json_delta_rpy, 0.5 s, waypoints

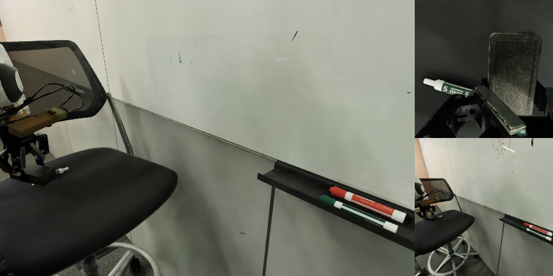R 386 397 -60, 8 2 -100, -94 -32 -8, 50. Camera 169 -377 305, 75 55 -38, 59 -81 0

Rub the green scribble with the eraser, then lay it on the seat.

{"arm": {"position": {"x": 61.0, "y": -47.7, "z": 111.1}, "rotation": {"roll": -1.4, "pitch": -23.5, "yaw": -8.5}, "grip": 0.12}}
